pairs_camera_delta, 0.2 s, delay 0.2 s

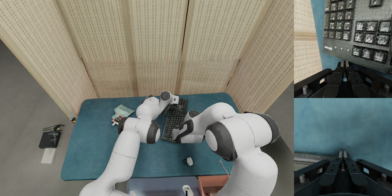R 269 309 1115, -2 66 75, -20 74 -64, 1. L 202 35 1363, 23 15 96, -12 98 -13, 1. Camera 1077, -3 -66 -75

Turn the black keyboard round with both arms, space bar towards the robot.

R: position x=-32 y=+3 z=+4 rotation rx=-0.2 ry=+4.8 rz=+5.3 grip=-1 | L: position x=+15 y=+0 z=+2 rotation rx=-0.5 ry=+4.5 rz=+4.1 grip=-1
